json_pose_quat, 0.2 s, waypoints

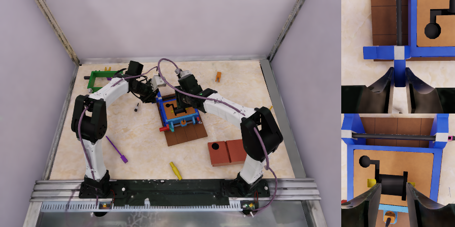R 379 -46 111, 62 29 -73, 30 -95 -12, 36. L 422 87 73, 17 -66 -73, -97 -25 0, 16. Camera -159 -17 945, 49 3 -87, 0 -100 -3
{"right": {"position": [0.379, -0.046, 0.111], "rotation": [0.111, -0.921, -0.119, -0.353], "gripper": 0.036}, "left": {"position": [0.422, 0.087, 0.073], "rotation": [0.225, 0.736, -0.569, 0.291], "gripper": 0.016}}

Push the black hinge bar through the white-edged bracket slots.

{"left": {"position": [0.423, 0.086, 0.074], "rotation": [0.229, 0.734, -0.568, 0.294], "gripper": 0.037}}
